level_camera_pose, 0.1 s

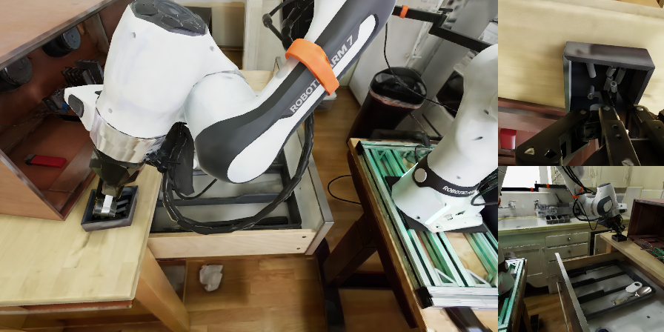R -237 378 231, -49 87 -9, 19 0 -98, 13. Camera 414, 4 74 67, 100 -6 0
R441595308451587491519500402013

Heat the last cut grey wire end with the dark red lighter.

R441594308451587491519500402021
